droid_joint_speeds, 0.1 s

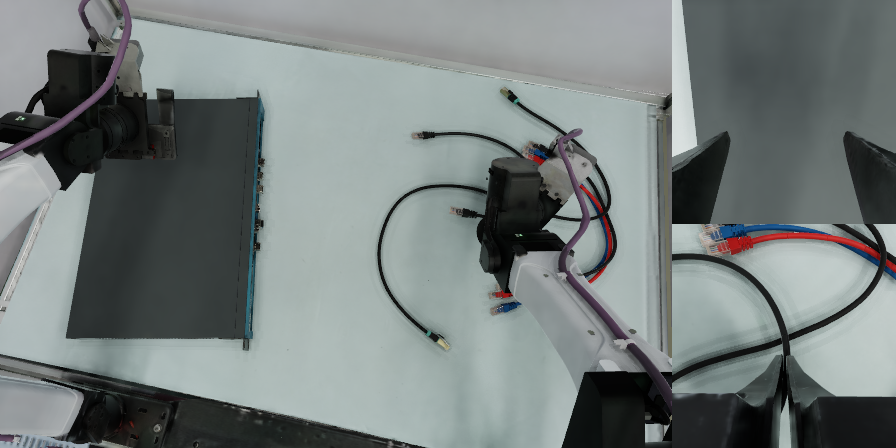R joints 12 110 64 -1 39 26, 458 -303 65, 65 -51 -56, -55 -83 12, 5. L joints -1 99 75 -29 -13 -4, 425 340 137, 59 21 -78, 19 -97 -12, 88. Camera 155 -39 752, 29 7 -95, 20 -98 -1

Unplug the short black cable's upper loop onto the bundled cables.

[-0.60, -0.44, -0.46, 0.03, -0.10, -0.08, 1.00, 0.00, 0.00, 0.00, 0.00, 0.00, 0.00, 0.00]
